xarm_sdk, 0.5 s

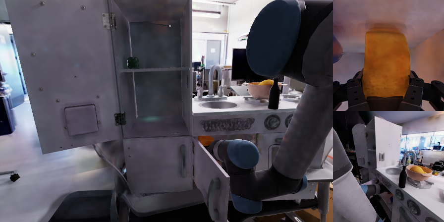R 785 27 -194, 90 -17 -40, 18 98 0, 53. Camera 198 399 152, 92 -30 -24, -32 -95 -4
arm.set_servo_cartesian([785.2, 27.3, -193.7, -179.7, 66.3, 169.7])
arm.set_gripper_position(526)

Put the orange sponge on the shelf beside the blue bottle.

arm.set_servo_cartesian([785.0, 27.3, -193.8, -179.7, 66.2, 169.8])
arm.set_gripper_position(744)
